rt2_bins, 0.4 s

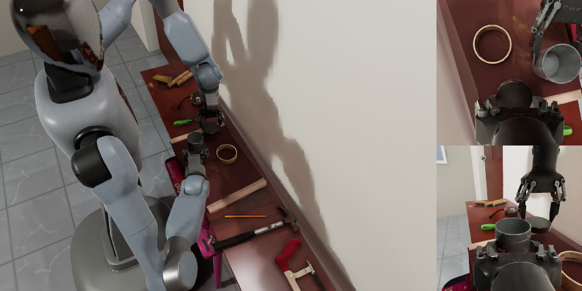R 331 84 68, 32 88 -34, 94 -34 0, 66. L 421 131 76, 0 0 -100, -97 24 0, 71. Camera 82 -748 1201, 23 55 -80, 92 -40 0

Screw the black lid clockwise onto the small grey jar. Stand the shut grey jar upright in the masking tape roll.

0 124 138 121 128 128 128 195 128 128 128 128 128 128 181
